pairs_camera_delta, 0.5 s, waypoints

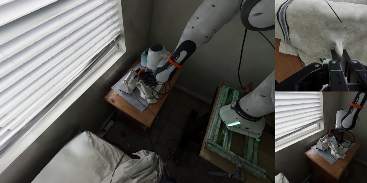R 98 -50 899, -1 53 85, -53 -72 44, 9. Camera 818, 0 -52 -86

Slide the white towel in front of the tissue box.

position x=+71 y=-109 z=+46 rotation rx=+0.3 ry=-0.6 rz=-1.6 grip=-9
